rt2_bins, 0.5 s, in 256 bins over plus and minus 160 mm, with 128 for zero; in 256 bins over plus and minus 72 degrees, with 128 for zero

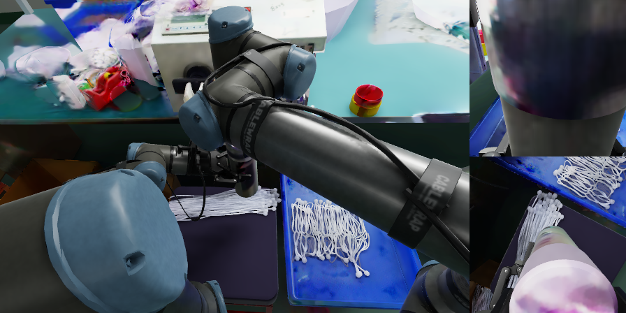R 436 62 186, 0 -1 -100, -89 -46 0, 87. L 440 49 81, 16 -93 -34, -98 -17 0, 78. Camera 1 0 700, 60 11 -79, 7 -99 -9

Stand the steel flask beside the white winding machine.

0 163 71 145 120 114 151 0 139 147 132 128 128 135 147
